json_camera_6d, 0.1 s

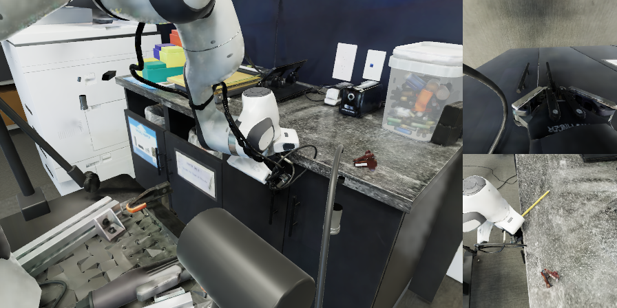R 132 109 948, 20 76 62, -68 -35 65, 13. Camera 401, 0 -88 -48
{"arm": {"position": [0.132, 0.109, 0.948], "rotation": [-0.706, 0.552, -0.444, -0.679, -0.347, 0.647], "gripper": 0.013}}

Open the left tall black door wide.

{"arm": {"position": [0.123, 0.113, 0.940], "rotation": [-0.729, 0.531, -0.431, -0.656, -0.361, 0.663], "gripper": 0.000}}
